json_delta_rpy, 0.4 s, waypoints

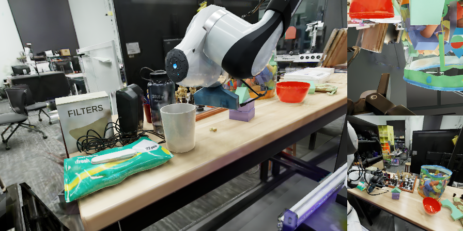R 388 70 177, 31 -93 -19, 95 31 3, 88. Camera -64 609 271, 81 -49 -32, -54 -84 -8

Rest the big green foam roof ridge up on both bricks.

{"arm": {"position": {"x": -2.2, "y": 1.1, "z": 1.2}, "rotation": {"roll": -0.5, "pitch": 1.5, "yaw": 0.0}}}
